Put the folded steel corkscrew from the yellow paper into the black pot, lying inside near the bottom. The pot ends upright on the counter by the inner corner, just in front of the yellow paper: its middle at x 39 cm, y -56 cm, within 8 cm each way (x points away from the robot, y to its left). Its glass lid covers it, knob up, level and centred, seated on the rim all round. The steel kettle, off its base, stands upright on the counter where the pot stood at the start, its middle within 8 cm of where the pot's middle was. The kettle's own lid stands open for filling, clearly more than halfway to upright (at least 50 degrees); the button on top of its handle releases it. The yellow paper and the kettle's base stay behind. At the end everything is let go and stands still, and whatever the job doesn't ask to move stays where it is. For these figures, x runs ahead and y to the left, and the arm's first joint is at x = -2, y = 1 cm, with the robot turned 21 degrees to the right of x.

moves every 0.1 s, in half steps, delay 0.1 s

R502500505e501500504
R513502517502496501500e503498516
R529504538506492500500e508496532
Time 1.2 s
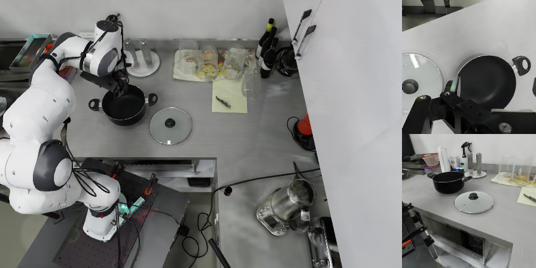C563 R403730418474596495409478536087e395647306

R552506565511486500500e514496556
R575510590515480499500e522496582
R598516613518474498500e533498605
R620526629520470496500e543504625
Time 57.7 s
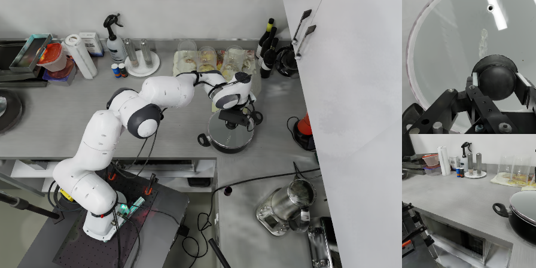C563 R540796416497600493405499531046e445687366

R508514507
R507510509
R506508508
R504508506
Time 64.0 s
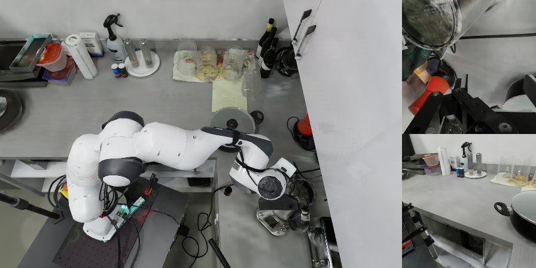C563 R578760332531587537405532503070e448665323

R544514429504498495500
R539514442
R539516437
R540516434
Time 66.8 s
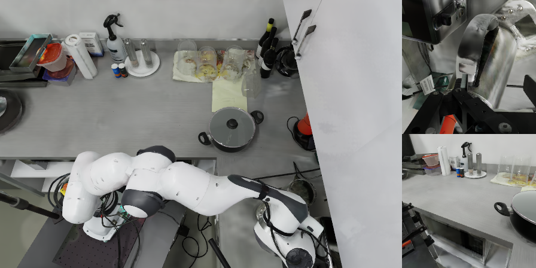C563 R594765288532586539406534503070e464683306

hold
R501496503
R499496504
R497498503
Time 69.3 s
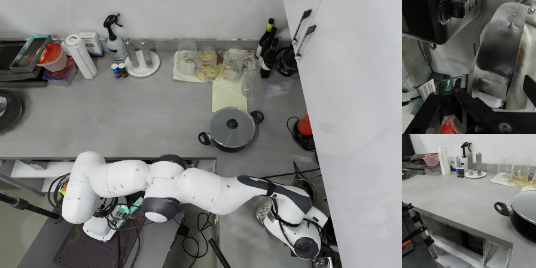C563 R607780300533585542407536501070e473700307

R524520517496506499500
R524520517496506499500
R521516512496506499500
R521512507496504499500
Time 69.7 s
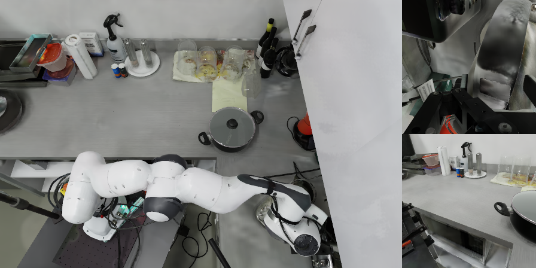C563 R608781302533585542407536501070e474701307

R520510503497504497500
R518508502496504499500
R516508502496506499500
R515508501496506499500
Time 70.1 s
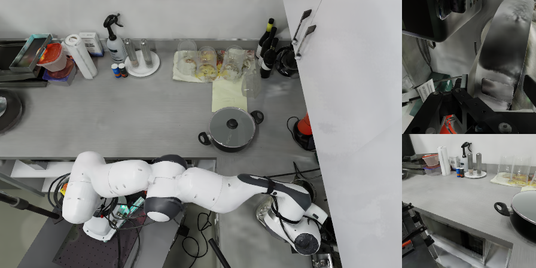C563 R609781303533585542407536501070e474702307

R513510500496504499500
R510508501
R506506500
hold
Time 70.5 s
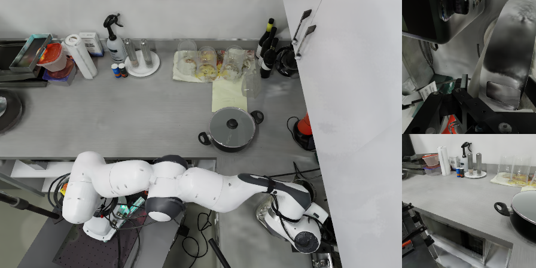C563 R611783303535585541407537503070e475704308

R499500496
R497498497
R497498497
R496498499
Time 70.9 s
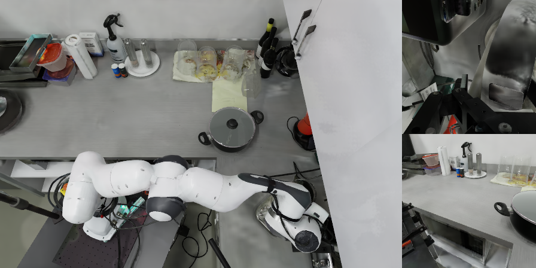C563 R611783303535585540407537503070e475704308

hold
hold
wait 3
R496500501500500500460
R496500501500500500460
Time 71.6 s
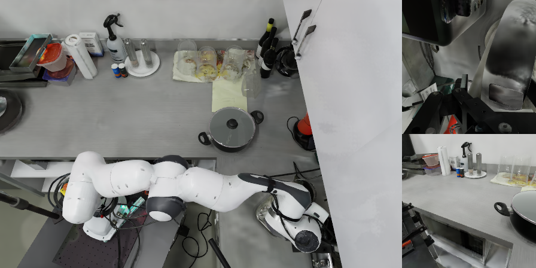C563 R611783303535585540407537503067e475704308

R496500501500500500460
R497500503500500500460
R496500505502500501460
R496500505502500501461
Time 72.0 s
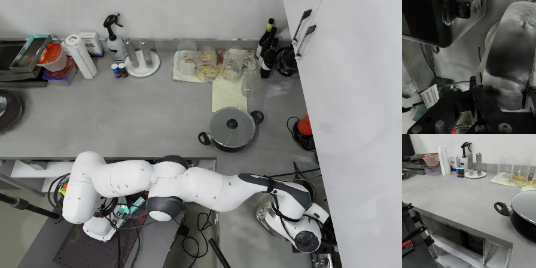C563 R611783302535585539407537503039e475704308

R496500505502500501461
R496500505502500501461
R496500505
R496500505
R496500505
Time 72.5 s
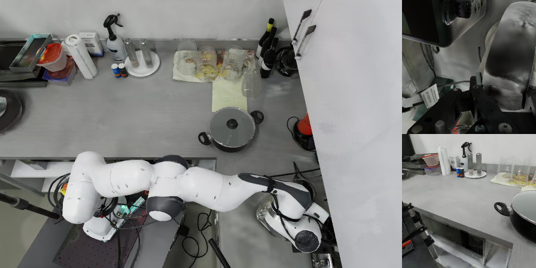C563 R611783302535585539407537503039e475704308

R496500505
R496482505
R496466505
R489448507
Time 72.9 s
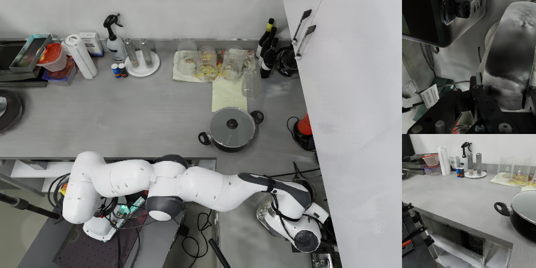C563 R611782302535585539407537503039e475704308

R483432511
R486432510
R488434509
R494438504
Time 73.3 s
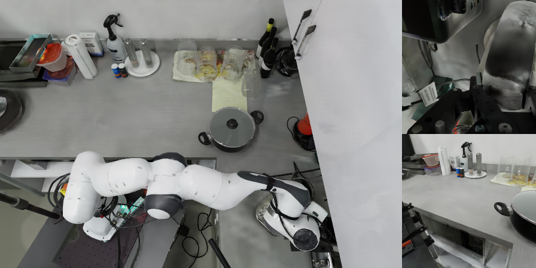C563 R609781304534585539407536503038e474701309

R499442497
R503444492
R508442490
R508446490
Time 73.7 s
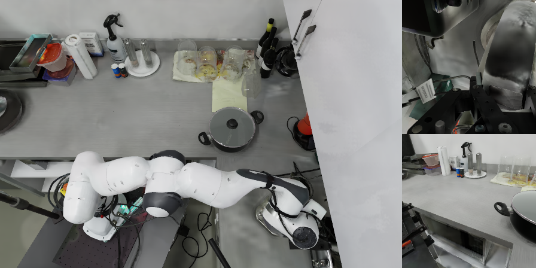C563 R608779305534585539407536503038e473698310

R505458491
R505478493
R504498495
R504512499
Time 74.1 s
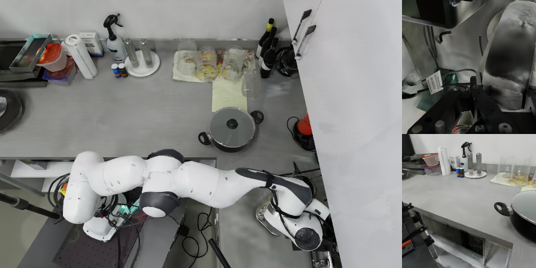C563 R608772304535585540407537503038e472696309

R504514501
R506514502
R508510503
R508506503
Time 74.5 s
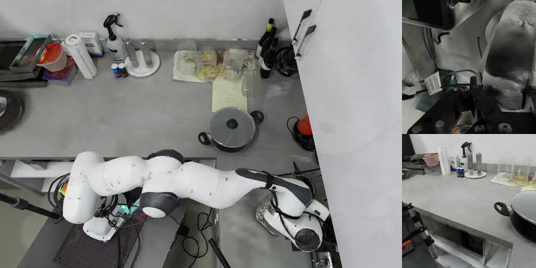C563 R607774303534585540407536503038e472696309

R509502503
R510498501
R510496501
R510496501
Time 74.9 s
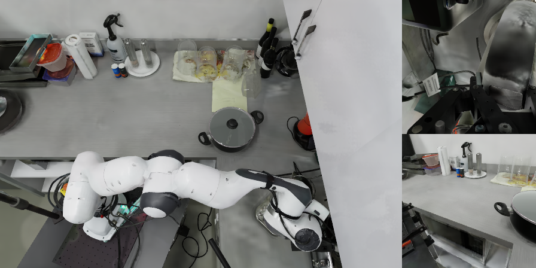C563 R607774304534585540407536503038e472696309

R506498500
R504500499
hold
hold
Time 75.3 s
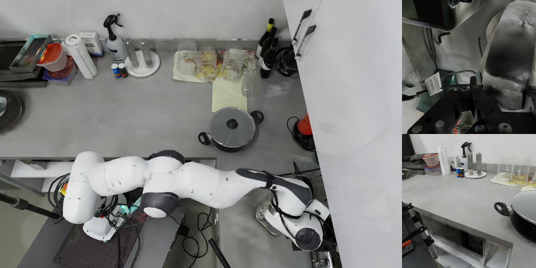C563 R608774304535585540407537503038e472697309

hold
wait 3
R478488520500496500490
R457478538500492500490
R434468555500490500490
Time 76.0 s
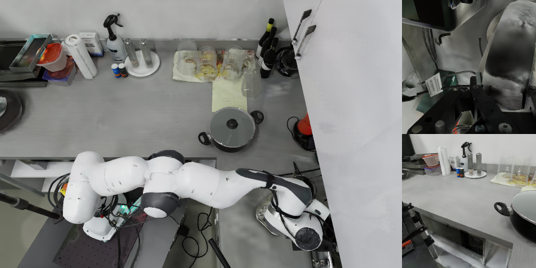C563 R609774304535585540407537503038e472696310

R431468552500490500490
R415462555502488501490
R402460555502488501490
R392460555499486502490
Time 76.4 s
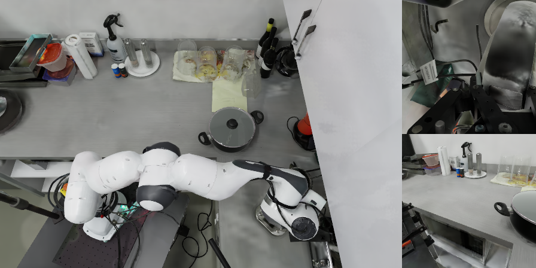C563 R604770313534585541407537499038e468688314

R401466546499488502490
R396466548499488502490
R394466550500486500490
R389464552500486500490
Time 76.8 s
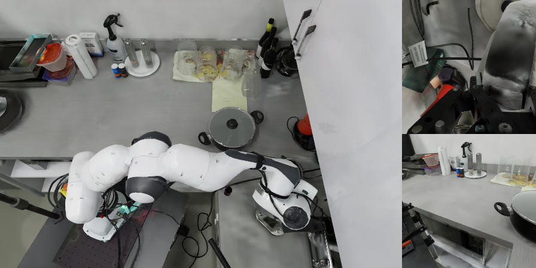C563 R595765321532585542407537495038e462678317

R401468542500488500490
R398466545500488500490
R395464546500488500490
R389462550500486500490
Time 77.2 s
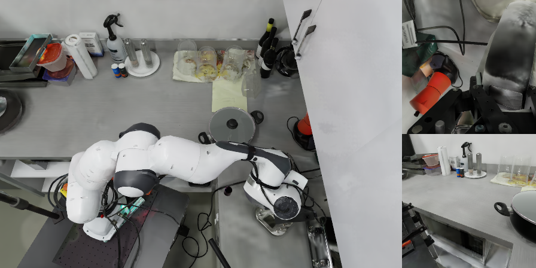C563 R586761329530585544408537491038e455671319

R401468542500488500490
R398466543500488500490
R398464543498488499490
R392462547498486499490
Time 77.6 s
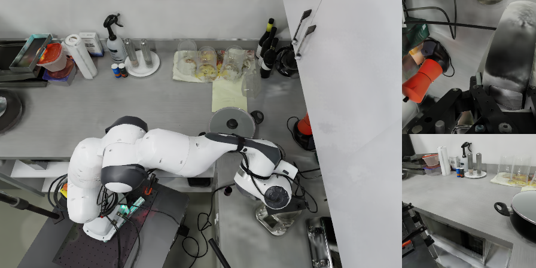C563 R577757336527585545408537487038e447664321

R404466538498488499490
R401466542500488500490
R398464543500488500490
R395464546500488500490
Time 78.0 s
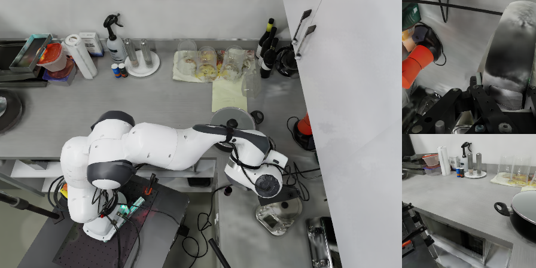C563 R568753344525585547409537482038e440659321

R406468537500490500490
R403470540500490500490
R401470542500490500490
R395472546500488500490
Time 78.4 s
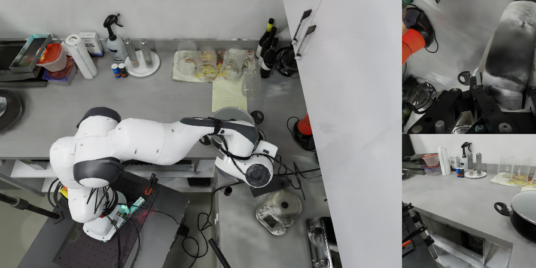C563 R559749352522585548410537476038e432655321

R406476537500490500490
R404476538500488500490
R401478540500488500490
R395480546500486500490
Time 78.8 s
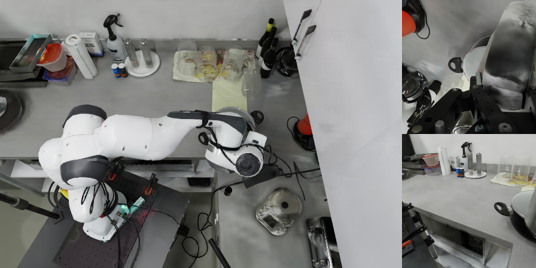C563 R549746360519585549412537470038e425652320

R407482535500488500490
R404486538500486500490
R401488540500484500490
R398490545500482500490
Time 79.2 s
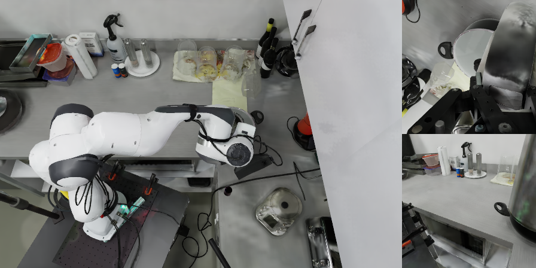C563 R541745367516585550414537465038e419650320

R410490534500484500490
R407492535500482500490
R405496537501478498490
R399498541501476498490
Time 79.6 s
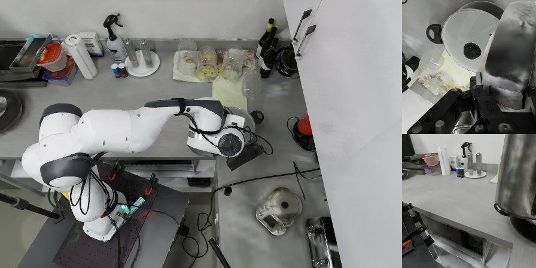C563 R531744375511585551417536458038e414648319

R410498532503478499490
R408500533503476499490
R405502535503474499490
R397504540502472501490
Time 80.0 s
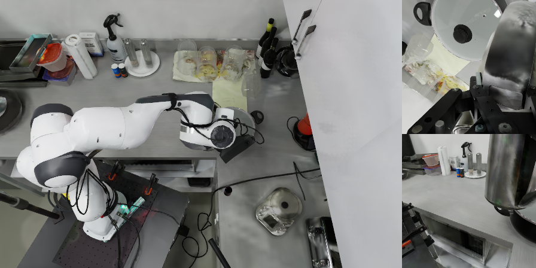C563 R520746383506585552423537448038e410647318

R408502532502476501490
R405500535504476501490
R403500536504474501490
R397500540504470501490
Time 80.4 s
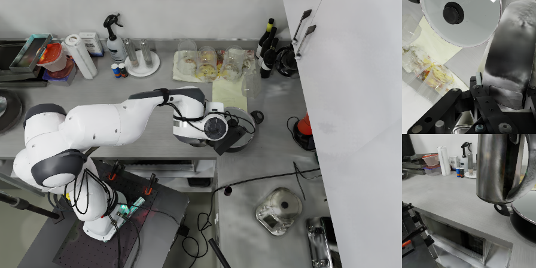C563 R511748391501586551429536440038e407647318

R410498532504474501490
R408500533506474502490
R405500535506474502490
R399502541506472502490
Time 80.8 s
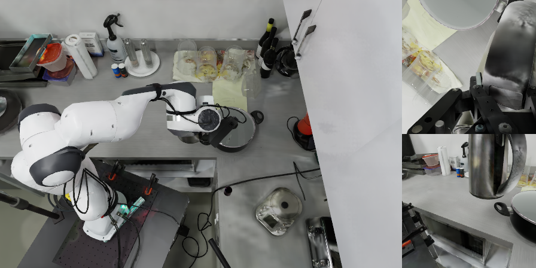C563 R501749398495586550436536432038e405647319

R410498534506476502490
R407498535508476503490
R406498537508474503490
R401500542508472503490
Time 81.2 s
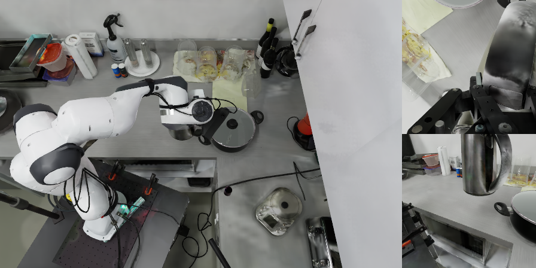C563 R491751405489587549444536425038e404647319

R412498533507476505490
R410498534507476505490
R407498535507474505490
R403500540507472505490
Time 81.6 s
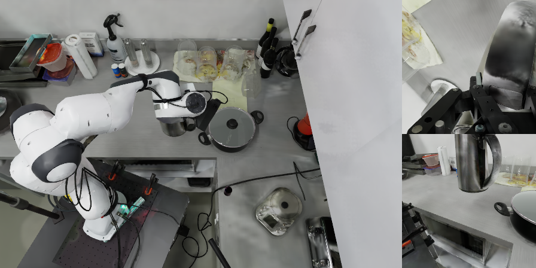C563 R482752412485587548452536420038e403647320

R415498532507476505490
R414500534506476506490
R413502535506474506490
R408506540506472506490
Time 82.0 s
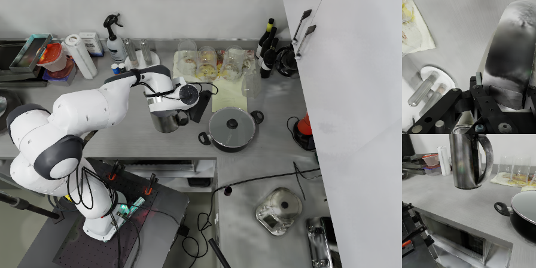C563 R471753420479586546463536414038e402647321

R421506532504476506490
R420508536504476506490
R420510540504474506490
R416510547504472506490
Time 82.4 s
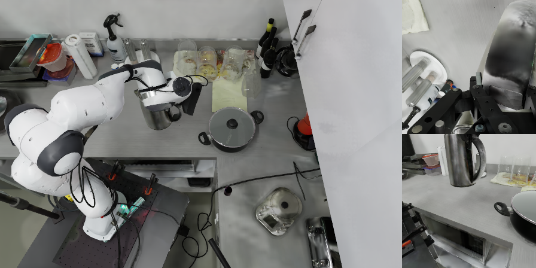C563 R460755427474587543473536411038e402647322

R430506541506478506490
R431504546506476506490
R432504548506476506490
R426506555504472506490
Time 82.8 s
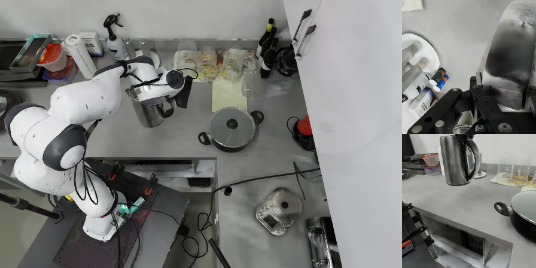C563 R450757434469586539483536408038e403647325

R435504545504478508490
R433506546504476508490
R430508548504474508490
R425510552504472506490
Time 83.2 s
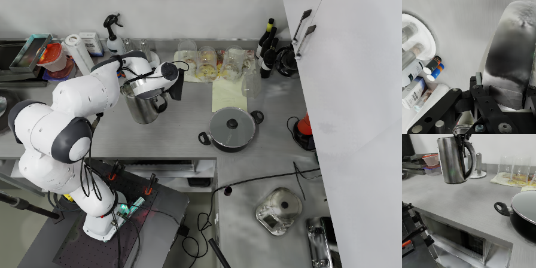C563 R440758441465586536493536407038e405648329

R436508543502476507490
R436516543502478507490
R436522543501478504490
R433530546501476504490
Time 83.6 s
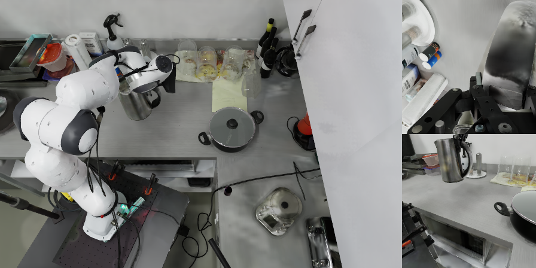C563 R430760449460586533502537407038e407649334

R444528538501480503490
R449538537501482503490
R451548536499482502490
R446558538499484502490
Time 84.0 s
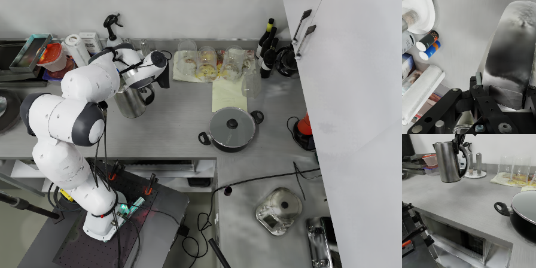C563 R421765455457585530509537408038e409652340

R455550531499486502490
R458560530499488502490
R461564527499490502490
R464564524500492500490
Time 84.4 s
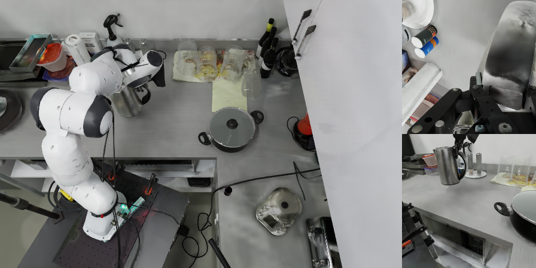C563 R414773461456585528512537408038e412655348

R466562520500492500490
R473544512501492503490
R479538505501494503490
R487532502501494503490
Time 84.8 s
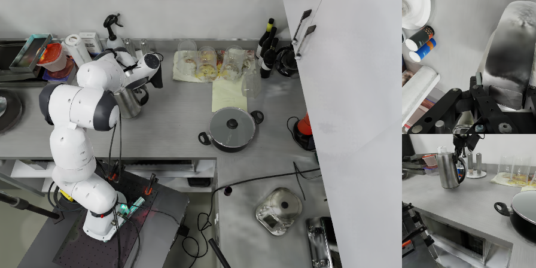C563 R411780464456585528513537408038e414658353

R487528500
R485526499
R484524498
R482522496
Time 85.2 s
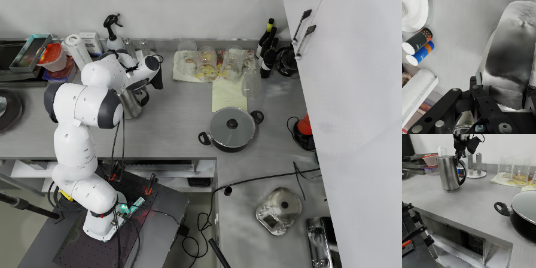C563 R411785465456585527514537408038e416660356

R482520496e517510506
R482520496e519510507
R486516493
R493512489
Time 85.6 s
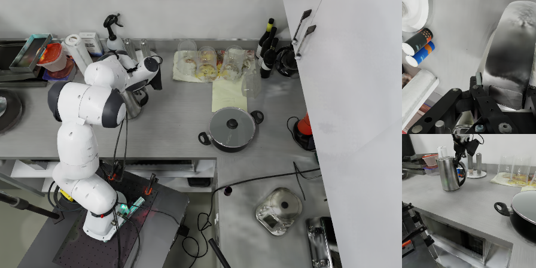C563 R409787467455585529513538408038e417661357

R496510486497494501490
R497508484497494501490
R495508483497494501490
R495508483497494501490
R495508483497494501490
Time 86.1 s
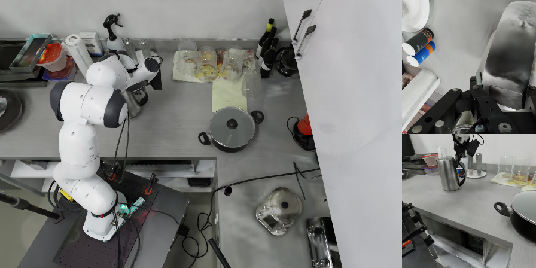C563 R409787467455585529513538408038e418662358

R495508483
R495508483
R496508486
R498506489
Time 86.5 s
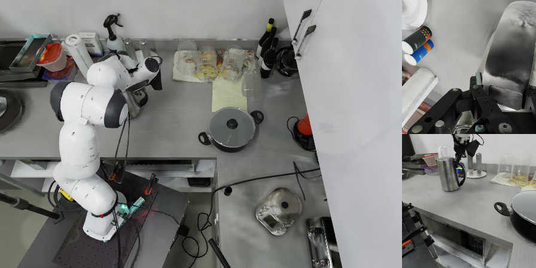C563 R408788466454585527514537408038e419662358

R497506490
R499506491
R499506491
R499506491
R499506491
R499506491
R499506491
R499506491
R499506491
R498506493
R500506494
R500504494
R499504496
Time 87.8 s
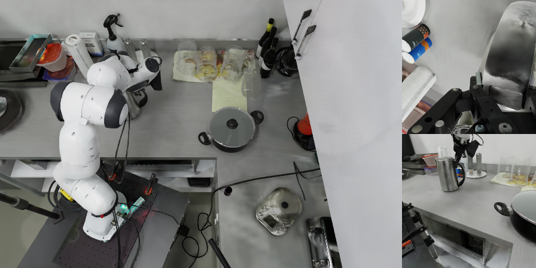C563 R408788466454585527515537409038e419662358

R501504496
R501504496
R501504498
R501504498
R501504498
R503504499
R503504499
R503504499
R503504499
R503504499
R503504499500502500527
R503504499500502500527
R503504499500502500527
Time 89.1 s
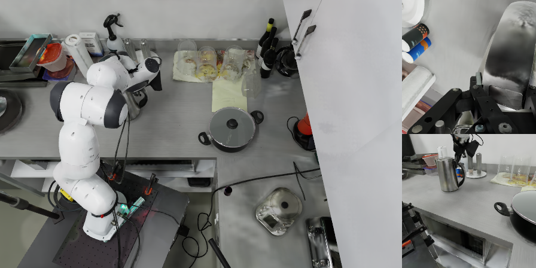C563 R408789465454585526515537408045e419662357

R502498505501502498519
R501492515503500499510
R504486520
R503486522
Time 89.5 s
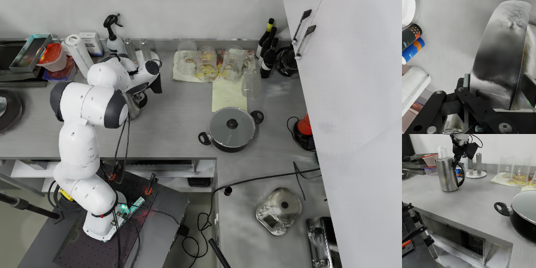C563 R408790463454585525515535408065e419662357

R504486520
R501490515
R499494510
R496500505
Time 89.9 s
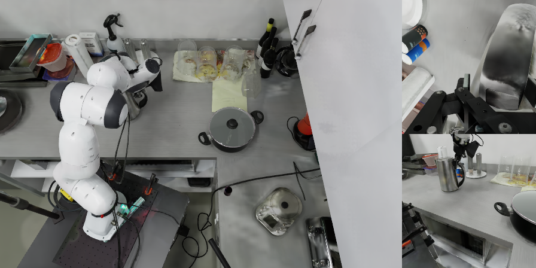C563 R408788465454585527515537408065e419662357

hold
R518470490
R541438478
R557414471494500500460
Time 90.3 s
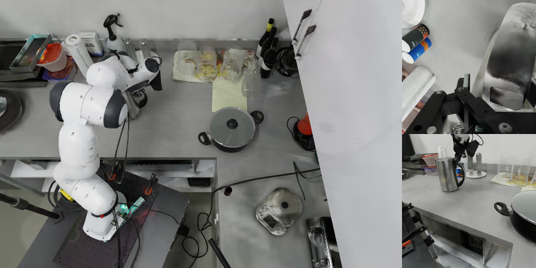C563 R409787466454585527515537409065e418661357

R561398464489498500460
R550418473475496500460
R533442484464494500460
R520468496458492500460
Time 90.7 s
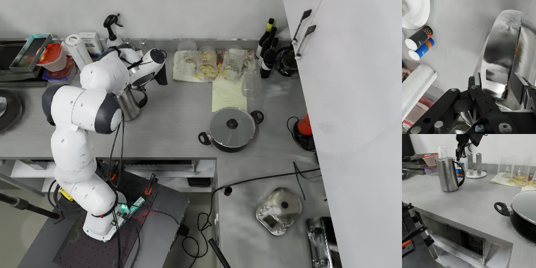C563 R417774463455586522517532407037e416658351

R515484505453492501468
R514494513453492502478
R518500521451492502488
R518508521463494502500
